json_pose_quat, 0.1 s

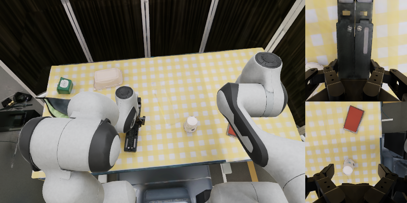R 336 -260 313, 2 1 -100, -100 3 -2, 85. L 386 168 61, -1 0 -100, -9 -100 0, 58. Camera -45 49 1121, 47 1 -88, -2 -100 -2
{"right": {"position": [0.336, -0.260, 0.313], "rotation": [0.008, -0.697, 0.717, -0.004], "gripper": 0.085}, "left": {"position": [0.386, 0.168, 0.061], "rotation": [0.000, 0.999, -0.043, -0.007], "gripper": 0.058}}

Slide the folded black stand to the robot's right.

{"left": {"position": [0.381, 0.171, 0.063], "rotation": [-0.001, 0.999, -0.041, -0.003], "gripper": 0.030}}
